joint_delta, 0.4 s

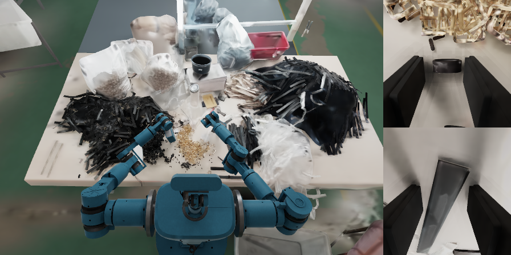R joints 161 -115 22 6 41 -70 71, 668 -181 15, 24 -17 -95, 56 83 -1, 36. L joints -132 -96 141 -64 -34 85 25, 587 142 17, 6 -20 -98, -96 -29 0, 31. Camera -148 22 1396, 51 -1 -86, 1 -100 1

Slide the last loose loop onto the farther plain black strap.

R478539495600483445616500 L500500500500500500500499
